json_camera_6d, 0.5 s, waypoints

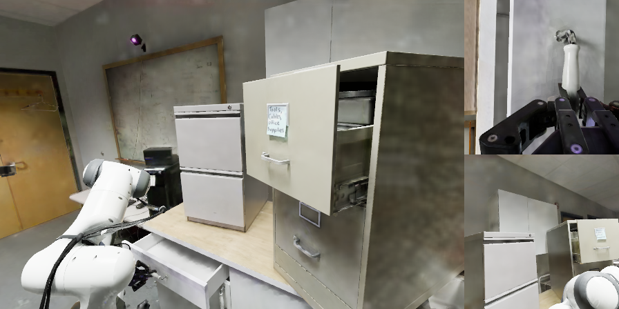R -376 567 1075, 79 17 59, -15 98 -10, 13. Camera 690, -5 -97 -23
{"arm": {"position": [-0.376, 0.567, 1.075], "rotation": [0.600, 0.012, -0.800, -0.147, 0.985, -0.095], "gripper": 0.013}}

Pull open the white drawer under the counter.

{"arm": {"position": [-0.429, 0.588, 0.998], "rotation": [0.597, 0.020, -0.802, -0.155, 0.984, -0.091], "gripper": 0.000}}
